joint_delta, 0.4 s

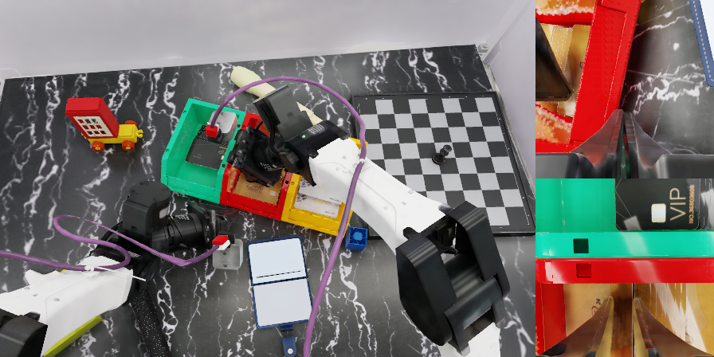R joints 29 134 107 -29 -26 -32, 462 11 39, 23 62 -75, 94 -35 -1, 14. L joints -24 110 49 25 43 71, 380 44 39, 27 -86 -44, -78 7 -62, 0. Camera 133 -8 753, 40 -2 -91, -7 -100 -1

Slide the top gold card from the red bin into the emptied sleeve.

R527448469483512526499
